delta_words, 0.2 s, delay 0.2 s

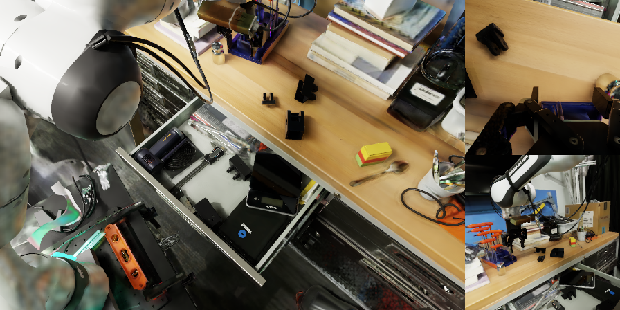R 17 604 658, 4 100 -1, -87 5 48, 72. Camera 1052, -1 88 47, 100 2 0

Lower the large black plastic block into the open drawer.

R right 74 up 6 near 123 ccw 17 tipleft 3
